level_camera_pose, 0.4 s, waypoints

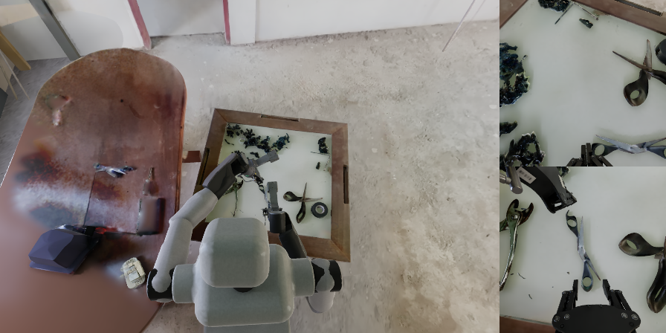R 105 1259 455, -1 88 48, 100 0 3, 41. L 64 1268 618, 42 90 16, 36 0 -93, 0. Camera 1314, 0 88 48, 100 0 0
R526815364499588548600500503041 L516817404542590516536500407000

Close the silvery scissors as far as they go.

R526816363499588548600500503040 L518817406539591514534500406000
